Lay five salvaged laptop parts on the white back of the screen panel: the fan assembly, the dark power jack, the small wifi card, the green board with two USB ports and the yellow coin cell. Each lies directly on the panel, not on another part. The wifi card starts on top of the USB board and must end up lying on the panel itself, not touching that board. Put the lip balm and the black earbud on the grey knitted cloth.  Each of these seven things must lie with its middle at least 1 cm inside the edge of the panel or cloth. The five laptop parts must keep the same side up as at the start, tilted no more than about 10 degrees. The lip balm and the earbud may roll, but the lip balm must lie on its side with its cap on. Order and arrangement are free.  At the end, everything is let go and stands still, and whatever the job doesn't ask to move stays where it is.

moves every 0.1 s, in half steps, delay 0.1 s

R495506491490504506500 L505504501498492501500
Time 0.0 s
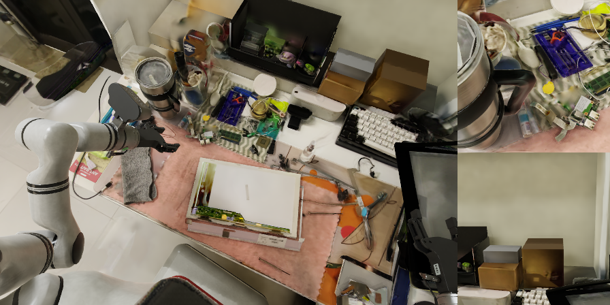C568 R603629270522526594597500477062e540622169 L457662328540583539568502427062e420623253

R487512482482508513500 L512508500494486501500
R485516478476508511500 L521508500492484502500e501498509
R486520476475508512500e529482462 L519510501492482502500e494496510
R490512483482506508500e535480461 L507506505498486504500
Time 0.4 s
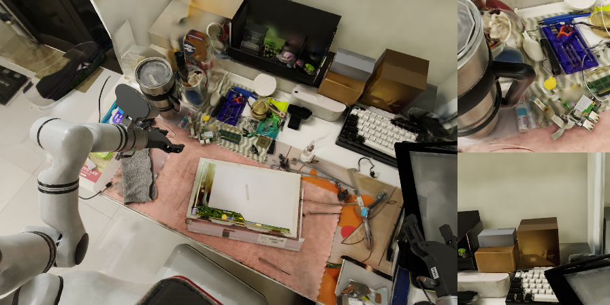C568 R600631267523542588595508471062e542620167 L460664328534586539577498437062e421623254

R495514475481506507495 L509506504497486502500
R490516475476508511495 L519508501494484501500e501496518
R487510485480504509500 L516508500494486501500e489494520
R488508486481504507500 L507506508495486503495
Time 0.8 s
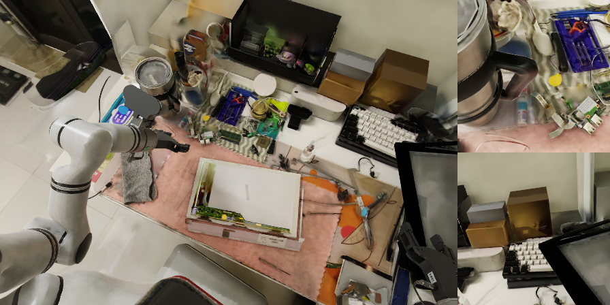C568 R598634262524556579593511464058e549618164 L463666328529588539584496446062e423623256

R487512482478508510500 L508508507493482504495
R488510484482506508500e546484508 L518506499495488503500
R488508484482504508500e548482511 L518508499494488501500e494492526
R488512479477506513500 L516510500492482502500e489490534
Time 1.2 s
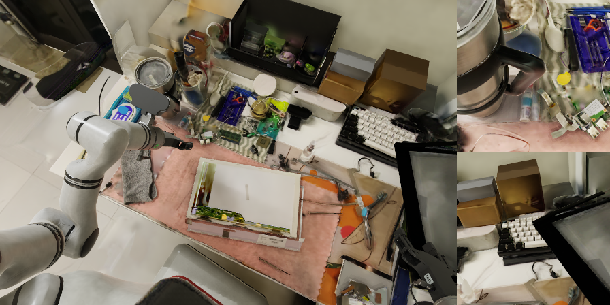C568 R595637258523569569589514457058e558615167 L466668328523590537590494457058e425622260

R489506485483504510500 L507504508496486505500
R491506484482506508494 L512506505495486503500
R487512482479508512494 L514510501492484502500
R489508488482504508500 L518508499494488501500e497488532
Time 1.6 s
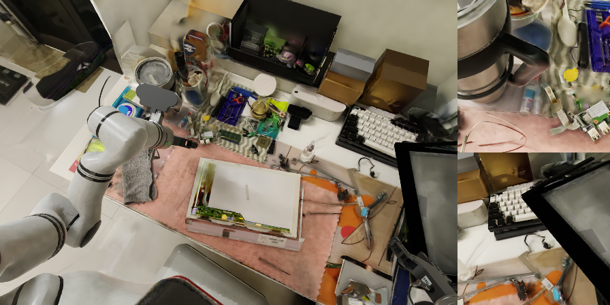C568 R592640254519580557585515450053e567611172 L467670329516592535595495469058e426621265

R488508484481504511500 L516506500494486501495e492486535
R486510480479506512500 L508506507495484503495
R488508484483506510500 L512506505495486503500
R487508485484506509500 L516506500495488503500e507486528
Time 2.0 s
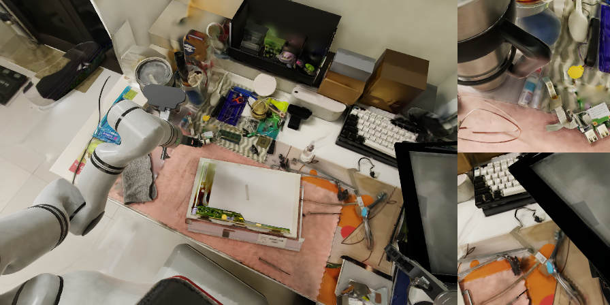C568 R590642250515588545581515443052e574607178 L470672329512594532598495480053e428619271

R486512483484508509500e532470507 L514506501495486503500e500484532
R485512481483508510500e535464501 L510504506495488503500
R494506485489504504500 L506502503497492502500
R492506486492506502493 L507502500498492501500
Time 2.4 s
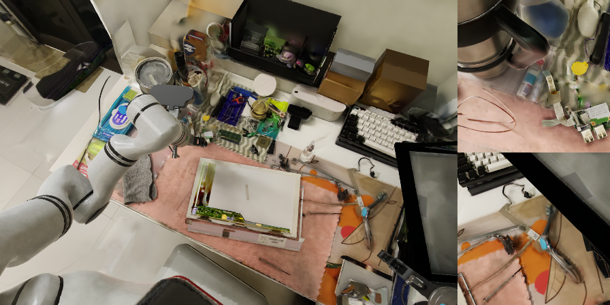C568 R587644247511593534577514437052e579602180 L473673329507595530599496489053e430616276

R486512480490510506493e516480495 L509506499497490502500e494484526
R485512481490508506495e520474491 L512506500496490500500e492478535
R489510481490508503500 L505500509498492501500
R488508484492508502500 L504500507498492501500
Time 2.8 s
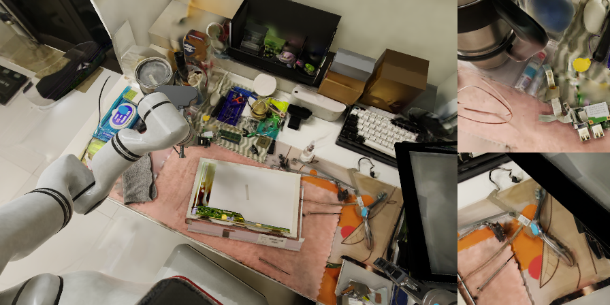C568 R584647242510596527571512430045e581599180 L474674329505596527600496498053e431614280

R488510484490508503500e515480494 L510502501497492502495e504484523
R486512483491510505500e518472492 L509504499495490503495e503480526
R488510479491510505500 L508502507497492502500
R485510478491508505500 L509504504498490501500
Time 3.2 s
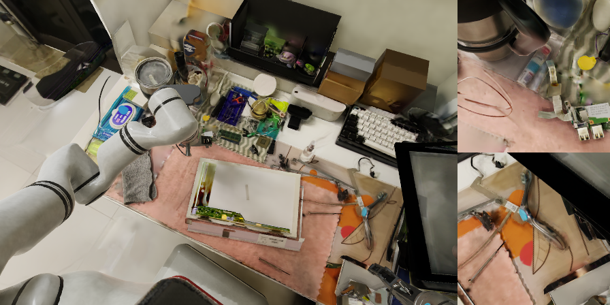C568 R581649239508598520565510425045e583596180 L476675329501597524600498505049e433611283

R487510482490506503500 L510504501497492499500
R488510486491508505494e517474497 L512502500496494500500e506486515
R488510486493508504494e520468491 L510502501496492500500e506484518
R494506485494506501500 L507500505498494501500
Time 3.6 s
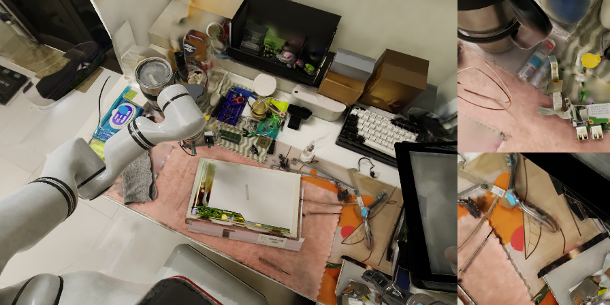C568 R578652235506599513560507420040e585594180 L478676329500598522599498511049e435610285

R491506489495506503500 L505502504498494501500
R491506489495506503500 L507502500498494501500
R491508489493504504500e512478497 L509502499498494501500
R491506492495504503500e516472495 L507502500497496499500
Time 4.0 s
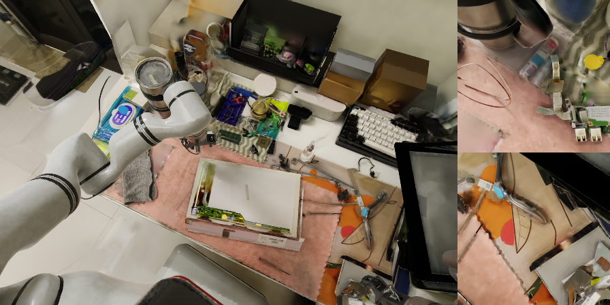C568 R576654232503600508556505417040e586592180 L479677329498598520599499516049e437608287

R499502494496504500500 L505500501499496498500e501492509
R496504493 L504500500
R494504494497502502500 L504500502500498500500
R493504492497504502500e508486498 L504500502498496501500
